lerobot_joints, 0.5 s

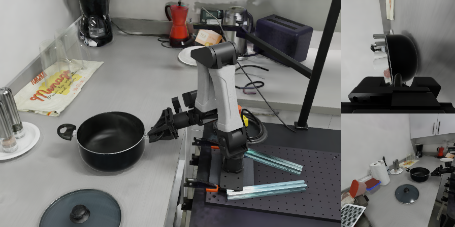R joints -52 112 19 58 -62 61, 288 -93 96, 93 24 -28, -28 -1 -96, 21. Camera 57 845 884, 14 -80 -58, -99 -17 0
{"j1.pos": -51.6, "j2.pos": 112.3, "j3.pos": 18.8, "j4.pos": 58.0, "j5.pos": -61.5, "j6.pos": 61.1, "grip.pos": 28}

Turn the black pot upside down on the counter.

{"j1.pos": -52.6, "j2.pos": 111.5, "j3.pos": 19.6, "j4.pos": 58.4, "j5.pos": -58.1, "j6.pos": 60.7, "grip.pos": 23}
